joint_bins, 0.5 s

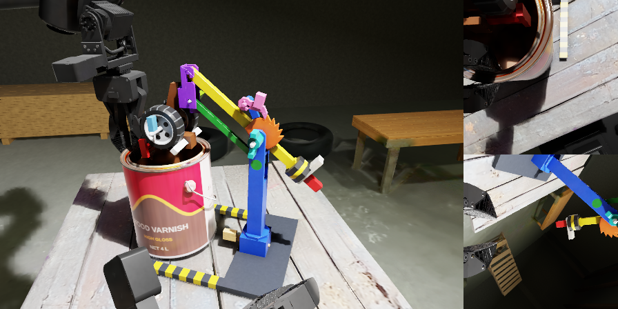R joints 115 -119 -70 -67 -25 -46 -21, 567 -283 133, 80 59 -12, 48 -51 71, 33. L joints 80 146 82 -137 21 76 -63, 338 65 181, 5 -2 -100, -89 46 -5, 14. Camera 424 -588 467, 16 90 -41, 99 -17 0

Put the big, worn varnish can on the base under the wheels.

128 128 128 128 128 128 128 94 130 128 126 129 126 128 130 0
